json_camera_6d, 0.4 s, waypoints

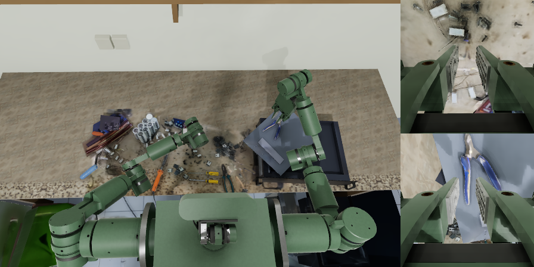R 383 -75 1201, -2 39 92, 54 78 -32, 22. L -45 61 1311, -2 31 95, -100 2 -3, 23. Camera 1283, 2 -40 -92
{"right": {"position": [0.383, -0.075, 1.201], "rotation": [0.841, -0.493, 0.224, 0.541, 0.777, -0.322], "gripper": 0.022}, "left": {"position": [-0.045, 0.061, 1.311], "rotation": [0.025, 0.949, -0.314, -0.999, 0.016, -0.031], "gripper": 0.023}}

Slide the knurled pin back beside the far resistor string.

{"right": {"position": [0.382, -0.075, 1.201], "rotation": [0.841, -0.492, 0.224, 0.540, 0.777, -0.323], "gripper": 0.024}, "left": {"position": [-0.044, 0.063, 1.318], "rotation": [0.006, 0.949, -0.315, -1.000, -0.001, -0.024], "gripper": 0.016}}
